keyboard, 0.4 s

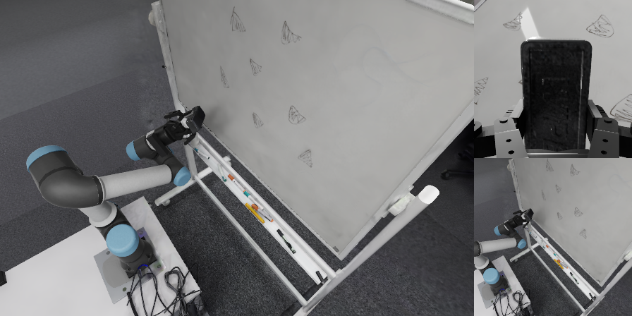R -155 710 720, 87 -49 11, 50 81 -32, 46. Camera 1300, 0 79 61, 100 0 0

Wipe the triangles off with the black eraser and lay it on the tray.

> d17 r19 s4 k1 q2 j2 x40
